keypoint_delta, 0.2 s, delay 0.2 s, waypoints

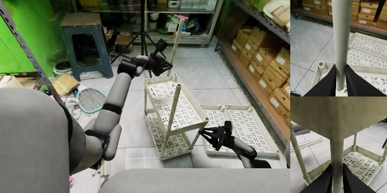R 272 602 357, -88 8 47, 47 0 88, 14. L 118 384 578, 86 34 38, 40 0 -92, 13. Base. Camera 827, 0 72 70, 100 -1 0

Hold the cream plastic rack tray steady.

R500500500507500514494500489 L537501478499498496513498472 B500500501
